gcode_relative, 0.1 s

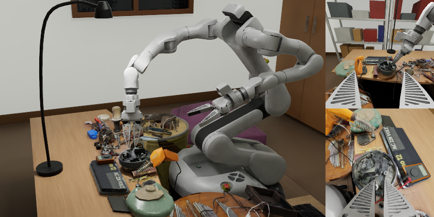R 612 138 96, 13 40 -91, 95 -30 0, 21. L 337 250 232, 93 -2 -37, -1 -100 2, 119. Camera 1014 1693 864, -32 -88 -34, -94 34 0

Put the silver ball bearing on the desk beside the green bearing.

T1 G91 G1 X-0.6 Y0.6 Z-1.3 A0.0 B0.0 C0.0 S17.9
T2 G91 G1 X0.0 Y0.0 Z0.0 A0.0 B0.0 C0.0 S119.2
